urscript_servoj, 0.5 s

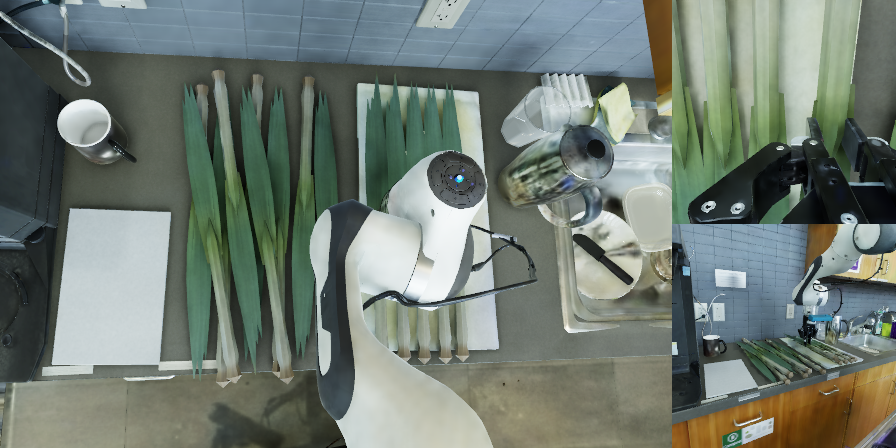R joints 40 27 -50 -115 27 128 -18, 586 -71 194, -1 1 -100, 14 99 1, 23. Camera 489 141 998, 15 -16 -97, -16 -98 14
servoj([0.6955, 0.4719, -0.8738, -2.0122, 0.4776, 2.2381, -0.3092])
rq_move(188)

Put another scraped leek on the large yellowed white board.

servoj([0.6776, 0.4948, -0.8644, -2.0024, 0.4910, 2.2668, -0.3146])
rq_move(255)
